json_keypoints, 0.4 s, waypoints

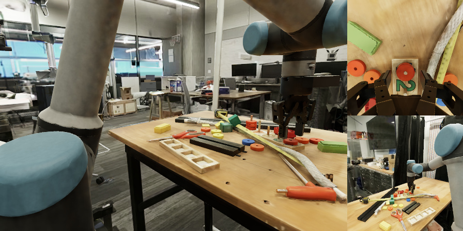R 585 -98 48, 0 0 -100, -94 34 0, 51. Camera -15 -306 218, 62 76 -21, 77 -64 -2
{"arm": {"points": [584.9, -97.7, 168.3, 618.7, -110.1, 48.4, 551.6, -85.9, 48.2]}}

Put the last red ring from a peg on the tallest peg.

{"arm": {"points": [584.9, -97.6, 154.1, 617.9, -109.6, 34.1, 551.7, -85.7, 34.1]}}
